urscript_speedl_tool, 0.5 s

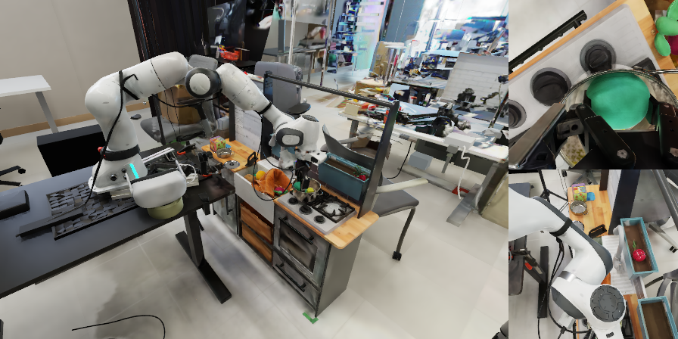R 212 706 991, -3 100 -1, -12 0 99, 57. Camera 890, 0 52 85, 100 0 0

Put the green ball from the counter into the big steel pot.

speedl(in_tool([-0.001, 0.000, -0.001, 0.01, 0.00, 0.00]), a=5)
rq_move(206)
